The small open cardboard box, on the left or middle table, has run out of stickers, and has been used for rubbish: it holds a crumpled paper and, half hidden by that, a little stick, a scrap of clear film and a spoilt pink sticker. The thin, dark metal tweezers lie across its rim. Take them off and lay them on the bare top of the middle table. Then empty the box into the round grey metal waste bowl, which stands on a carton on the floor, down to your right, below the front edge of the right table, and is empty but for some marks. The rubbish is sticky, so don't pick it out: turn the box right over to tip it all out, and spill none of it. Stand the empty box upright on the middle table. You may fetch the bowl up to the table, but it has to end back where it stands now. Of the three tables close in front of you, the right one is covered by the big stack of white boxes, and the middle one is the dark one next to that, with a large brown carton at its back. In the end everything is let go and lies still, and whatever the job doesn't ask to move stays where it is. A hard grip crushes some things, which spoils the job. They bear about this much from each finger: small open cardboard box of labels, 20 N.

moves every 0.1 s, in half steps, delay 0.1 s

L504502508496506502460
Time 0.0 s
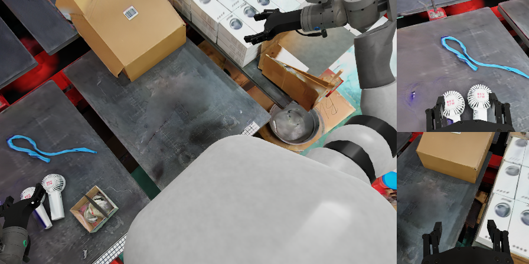C571 R535643377426559531539499592072e613643294 L381678269463559571589500546072e458663170

L509504517492514504460
L519506535483530509460
L526510548476542514476
L536512558470552519488
L541514562466560521500
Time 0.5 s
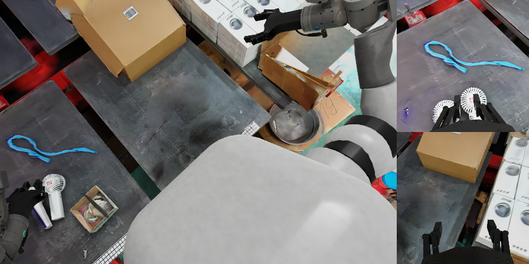C571 R535643377426559531539499592072e613643294 L386679276475567570597512523020e446656169

L540514559467564523500
L535514553469564524500
L537516544470564522500
L533514539473564525500
L529514531476564524500
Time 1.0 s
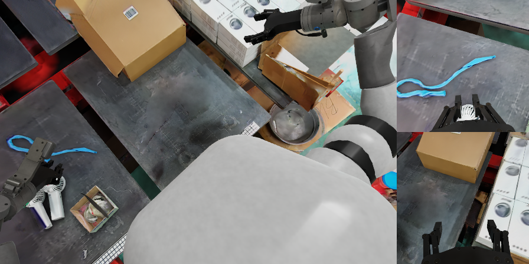C571 R535643377426559531539499592072e613643294 L397684289498582557588529462018e423640177

L530516526479564524500
L526516518483566525500e466458544
L526518512483568525500e469456537
L520518498484566523500
L521516493488568521500
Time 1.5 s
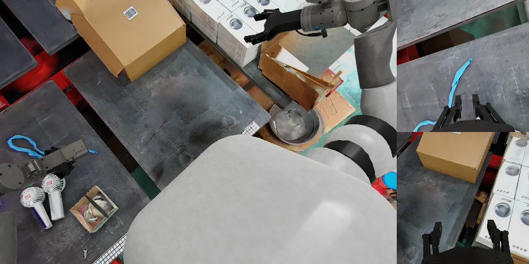C571 R535643377426559531539499592072e613643294 L405688293508591541542534416018e414631188

L520514480491568518500
L521508473492568514500e482460506
L518498454491570508500e481450495
L517488439489570504500
L521472418490562497500
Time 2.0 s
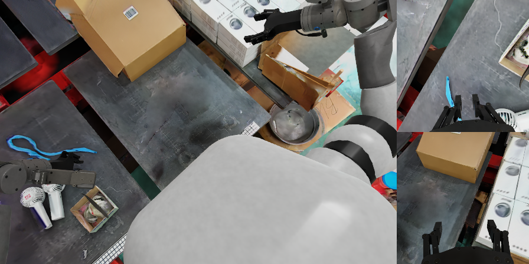C571 R535643377426559531539499592072e613643294 L411690286519595525478529407018e411623189

L527460404491556493500
L521454402491542493500
L520454406491532493500
L513466431494520495500
L506478456495510496500
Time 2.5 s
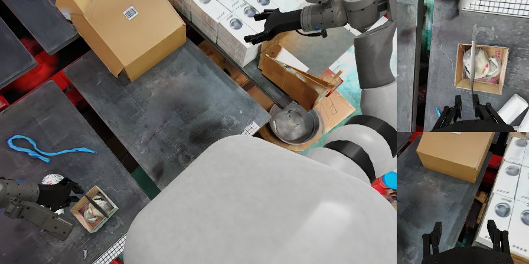C571 R535643377426559531539499592072e613643294 L418680264533594507445526421018e409608181

L505490481
L501496493
hold
hold
hold
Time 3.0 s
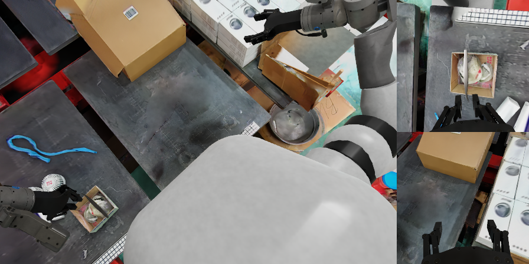C571 R535643377426559531539499592072e613643294 L419678260534594505443525422018e409603178

L508506493
L514510488500502500500
L530522481
L544532473500504500500e506490479
L549542472e505490484
L541546476499504502500
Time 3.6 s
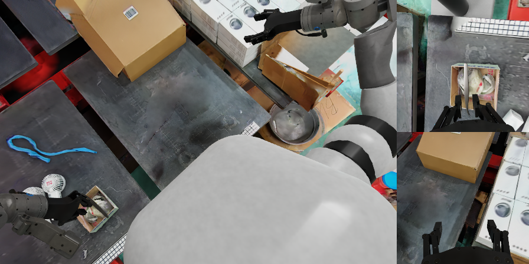C571 R535643377426559531539499592072e613643294 L425683256534594505442525423018e410603175

L530546488
L524544496
L514532501
L510522500
L502512501500500500481
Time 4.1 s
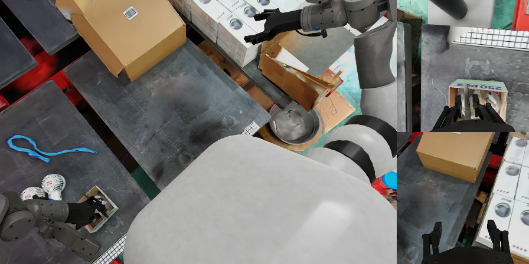C571 R535643377426559531539499592072e613643294 L431692254534594504440525424018e410605175

L500506500498500499481e498492506
L497502500500500500491
L497502500500500500493
L497502500500500500493
L498502499500500500493
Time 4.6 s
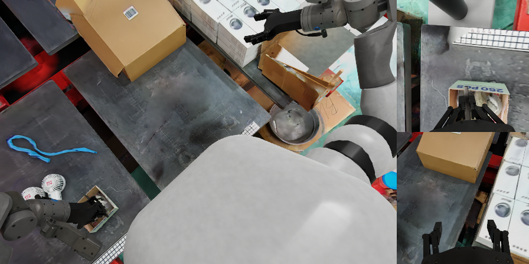C571 R535643377426559531539499592072e613643294 L431693254534594504440525424008e410604176

L498490499
L498480499
L502458501
L502444504
L498450506
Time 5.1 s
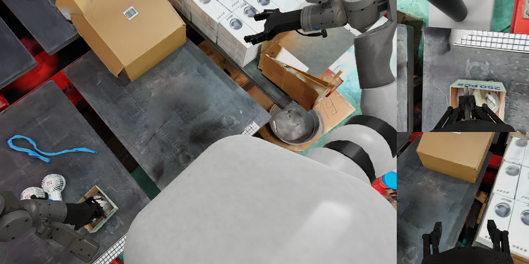C571 R535643377426559531539499592072e613643294 L431688253535594503441524423008e410603175

L499464504
L500480503e500482500
L500490503e499484502
hold
hold
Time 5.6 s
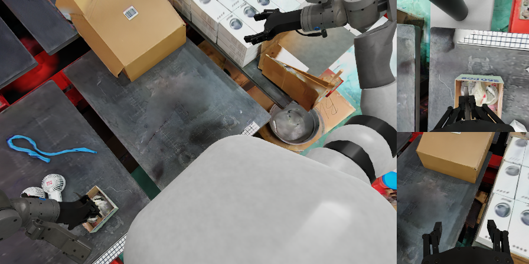C571 R535643377426559531539499592072e613643294 L431682254534594504440524424008e410599174

L504498501
L504498501
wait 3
L507504511
L513506523497502500493
L526512545494502501493
L536518564493502499493
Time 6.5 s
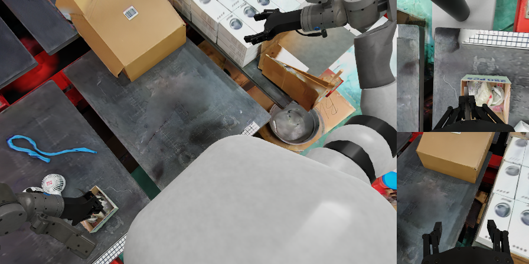C571 R535643377426559531539499592072e613643294 L433683258534594503440524424008e409599179

L554524580491502498493e482490618
L566528592490500500493e490490634
L572528594491498505493
L578528591492494507493
L588528586490492510493
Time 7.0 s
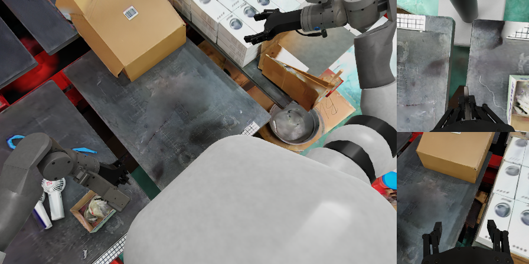C571 R535643377426559531539499592072e613643294 L449689279534594496441518421008e408599208

L588524586489490511493e544498638
L582524577487492513493e555494631
L567528567489492517493
L548532545492494514493
L535536530494496508493
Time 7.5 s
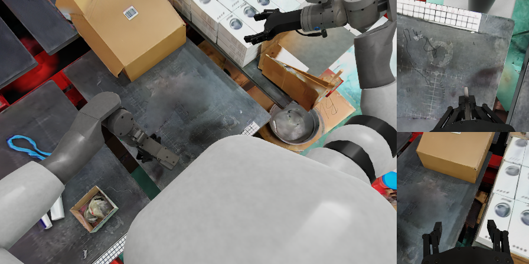C571 R535643377426559531539499592072e613643294 L469695297524597490446504416008e418600238

L515536514496498505493e529496538
L504532505e519490525
L492522501
L494516501
L497508500500498500514
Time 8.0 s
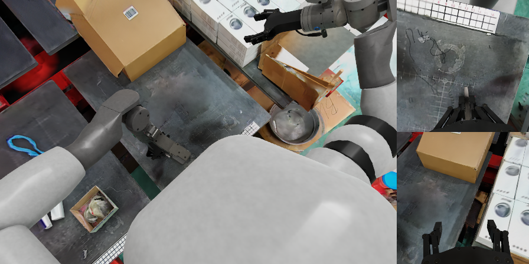C571 R535643377426559531539499592072e613643294 L473702300521597488447501415008e424600246

L496504502500500500512
L496502502500500500509
hold
hold
hold
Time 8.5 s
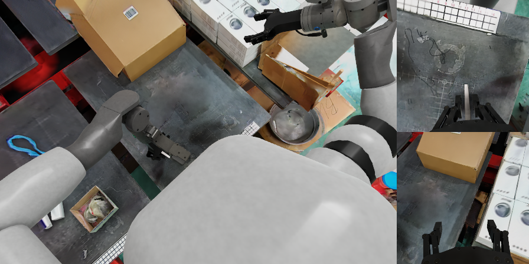C571 R535643377426559531539499592072e613643294 L472703300522597488447501415018e424601246

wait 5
R488504493500496500460 L500488500
R477508484502492501460 L500478500
R447518464502484504460 L484462501500488500500
R424526448501478506477e506494495 L468454498501478498500
R403532432501472506489e507490501 L431454497502462497500e463456446
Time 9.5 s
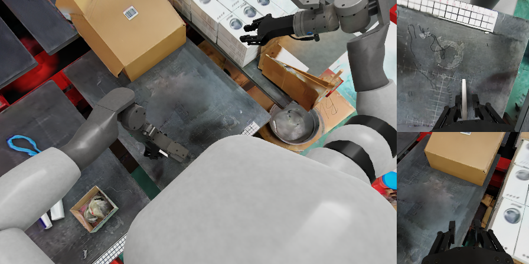C571 R527645372423557526532499595026e612645293 L470698300522597489452501412018e422598243

R399544421502468504500 L407458493502448494500e456460430
R392542414501466506500 L376468490502436497500
R391536415501466508500 L371474486502430497500
R392532414503468510500 L370476485502428497500
R396534412502468507500 L370476485504428495500
